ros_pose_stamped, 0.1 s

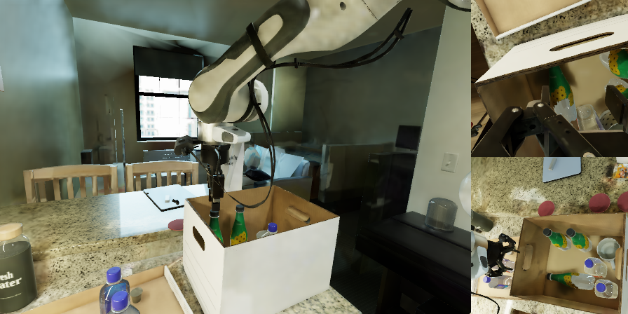R 522 241 308, 1 0 -100, 96 -27 1, 60. Camera -7 479 549, 86 -48 -19, -48 -87 4
pose: {position: {x: 0.5224, y: 0.2412, z: 0.3077}, orientation: {x: 0.796, y: 0.605, z: 0.004, w: 0.002}}
gripper: {position: 0.0604}

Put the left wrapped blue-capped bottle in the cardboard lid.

pose: {position: {x: 0.5235, y: 0.1560, z: 0.2899}, orientation: {x: 0.774, y: 0.633, z: -0.002, w: -0.001}}
gripper: {position: 0.0600}
